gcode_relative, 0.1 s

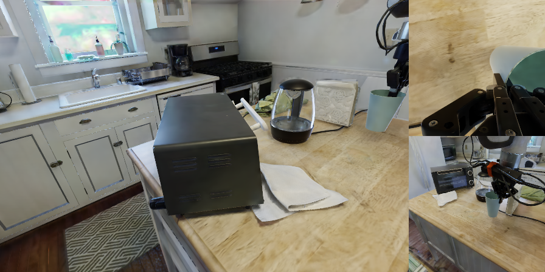R 443 -425 160, 2 12 -99, 24 96 12, 4. Camera 311 465 389, 72 -52 -45, -62 -78 -8

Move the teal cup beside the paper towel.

G91 G1 X-0.6 Y2.2 Z0.1 A0.0 B0.0 C0.0 S0.1
